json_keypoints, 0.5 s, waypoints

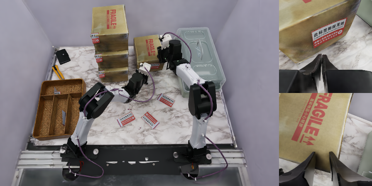R 569 -126 145, 80 40 -45, 47 -88 5, 25. L 479 -46 79, 91 -39 -15, -40 -92 -2, 0. Camera -133 -19 982, 46 1 -89, 4 -100 1
{"right": {"points": [472.7, -174.0, 198.4, 558.2, -106.0, 143.9, 579.3, -145.7, 146.0]}, "left": {"points": [369.8, 0.7, 96.4, 474.8, -55.4, 78.5, 482.8, -37.0, 78.9]}}

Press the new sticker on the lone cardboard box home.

{"right": {"points": [469.0, -174.6, 217.8, 558.9, -104.8, 173.3, 580.1, -145.2, 176.2]}, "left": {"points": [366.1, -1.3, 97.4, 470.9, -57.9, 79.7, 478.9, -39.6, 79.8]}}
